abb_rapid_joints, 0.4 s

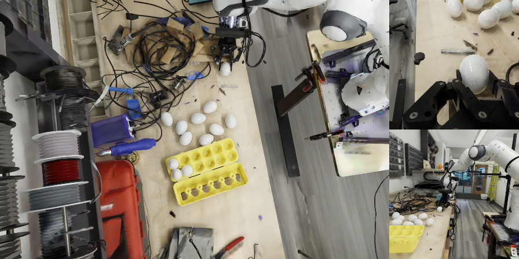R joints -37 50 -4 -93 52 101 31, 536 -217 23, 18 80 -57, 98 -21 1, 44. Camera 749 219 1263, -3 -15 -99, -99 17 0
MoveAbsJ [-36.7,50.2,-4.2,-92.8,51.5,100.9,30.5], vmax, fine, tool0;
g_MoveTo 44.0;

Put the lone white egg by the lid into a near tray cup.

MoveAbsJ [-26.7,31.4,-7.5,-106.5,46.7,110.2,39.6], vmax, fine, tool0;
g_MoveTo 30.4;
